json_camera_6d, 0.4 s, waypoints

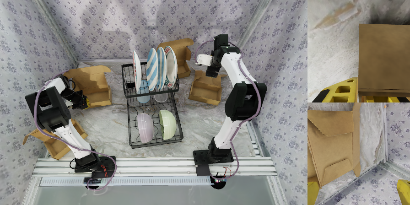R 338 -212 887, 15 -2 99, 21 -98 -6, 85. L -396 17 924, 32 40 86, -21 -85 48, 2. Camera 852, -1 -50 -86
{"right": {"position": [0.338, -0.212, 0.887], "rotation": [-0.965, -0.220, 0.145, 0.213, -0.975, -0.058], "gripper": 0.085}, "left": {"position": [-0.396, 0.017, 0.924], "rotation": [-0.924, 0.333, 0.190, -0.210, -0.854, 0.476], "gripper": 0.002}}

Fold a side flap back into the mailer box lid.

{"right": {"position": [0.338, -0.212, 0.887], "rotation": [-0.964, -0.221, 0.145, 0.215, -0.975, -0.058], "gripper": 0.085}, "left": {"position": [-0.394, 0.026, 0.925], "rotation": [-0.916, 0.353, 0.191, -0.219, -0.839, 0.499], "gripper": 0.035}}
